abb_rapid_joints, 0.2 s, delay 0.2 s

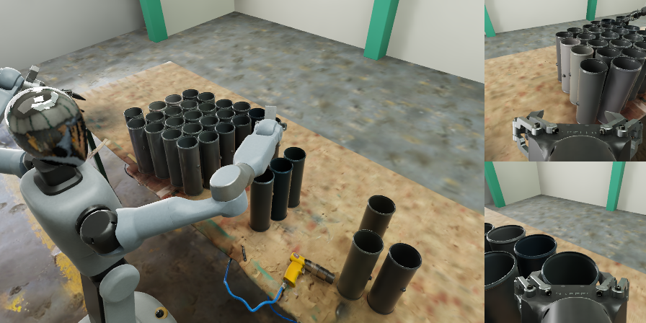R joints -135 -57 101 58 99 -23 -14, 826 -107 259, 71 52 -47, 59 -81 0, 87. L joints 145 -33 -139 -90 -51 33 80, 305 568 302, 72 -40 -56, -49 -87 -1, 103. Camera -146 -866 1080, 55 53 -64, 69 -72 0
T_ROB_R: MoveAbsJ [-135.3,-57.3,101.1,58.3,98.8,-22.9,-13.7], vmax, fine, tool0;
T_ROB_R: g_MoveTo 87.5;
T_ROB_L: MoveAbsJ [145.1,-32.6,-138.9,-90.1,-51.3,33.3,79.8], vmax, fine, tool0;
T_ROB_L: g_MoveTo 103.2;

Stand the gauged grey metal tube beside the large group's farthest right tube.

T_ROB_R: MoveAbsJ [-136.0,-58.1,101.2,57.9,99.0,-22.3,-13.1], vmax, fine, tool0;
T_ROB_R: g_MoveTo 46.3;
